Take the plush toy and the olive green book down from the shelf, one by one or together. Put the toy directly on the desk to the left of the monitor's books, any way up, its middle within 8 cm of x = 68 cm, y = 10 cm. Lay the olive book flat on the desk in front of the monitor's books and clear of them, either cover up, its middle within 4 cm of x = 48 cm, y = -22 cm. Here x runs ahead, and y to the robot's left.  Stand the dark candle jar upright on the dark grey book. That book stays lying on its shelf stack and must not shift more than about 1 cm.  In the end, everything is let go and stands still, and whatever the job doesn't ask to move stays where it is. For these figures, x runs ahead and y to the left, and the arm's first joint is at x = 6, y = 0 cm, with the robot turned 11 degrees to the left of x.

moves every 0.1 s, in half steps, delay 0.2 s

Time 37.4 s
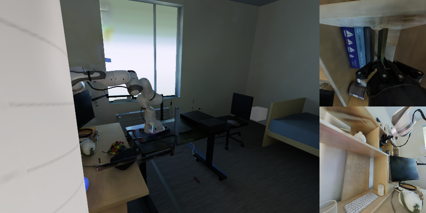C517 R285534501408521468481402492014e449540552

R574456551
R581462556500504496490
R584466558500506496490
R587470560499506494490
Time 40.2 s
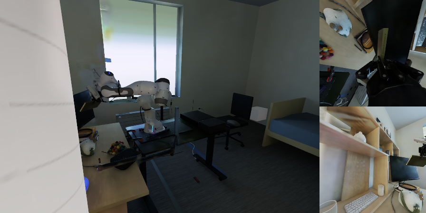C517 R353598587446575539436434539013e504562540

R522582586498544516490
R519582585500544515490
R516582582501542517490
R511584580501540517490e467540479
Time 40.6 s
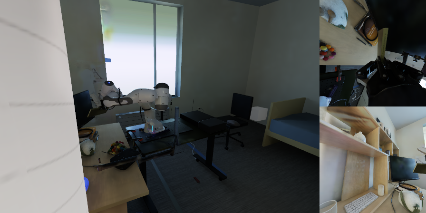C517 R359615599456576549443435551013e502569537

R505588576503538518490e458536479
R499592572505534517490
R493598569505530517490
R484602564508526518490
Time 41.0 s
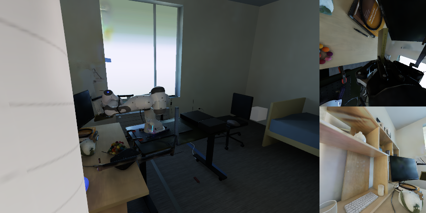C517 R364634612468574559455433559013e496575533

R476604560511524519490
R468606557514522518490e418564481
R461606556517520519490e410574484
R459596546514514518490
